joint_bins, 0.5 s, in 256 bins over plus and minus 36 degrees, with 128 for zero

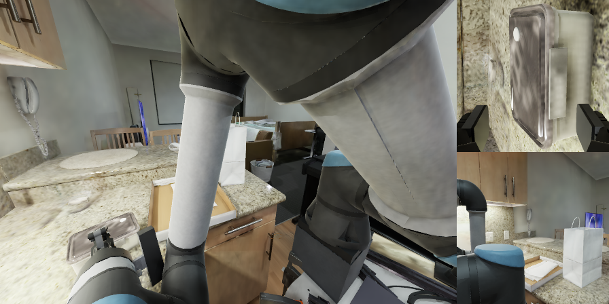R joints -106 -38 117 -215 -144 -233, 225 546 7, 89 19 -41, -39 -9 -91, 57. Camera -130 440 323, 82 -50 -29, -52 -86 1

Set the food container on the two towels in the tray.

106 159 102 105 144 105 170
